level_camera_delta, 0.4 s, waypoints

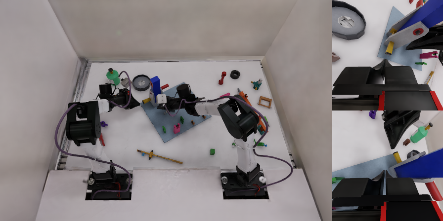R -49 888 533, -92 39 9, -7 -37 92, 2. L -164 896 567, 76 44 47, 64 -45 -62, 2. Camera 950, -1 87 50, 100 1 0

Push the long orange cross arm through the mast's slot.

R500500500500500500499 L494494484497502497501
